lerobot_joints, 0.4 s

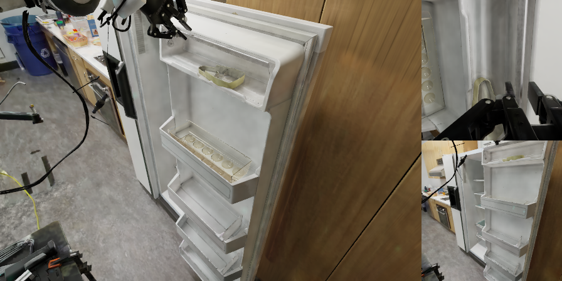R joints -2 -1 5 -86 0 130 90, 704 34 776, 70 4 -72, 71 4 70, 22. Camera 314 -539 974, 49 58 -64, 76 -65 0
{"j1.pos": -2.4, "j2.pos": -1.2, "j3.pos": 5.1, "j4.pos": -86.0, "j5.pos": -0.2, "j6.pos": 130.2, "j7.pos": 89.8, "grip.pos": 25}

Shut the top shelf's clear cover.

{"j1.pos": -2.5, "j2.pos": -3.6, "j3.pos": 4.9, "j4.pos": -93.8, "j5.pos": 0.9, "j6.pos": 138.3, "j7.pos": 88.8, "grip.pos": 25}
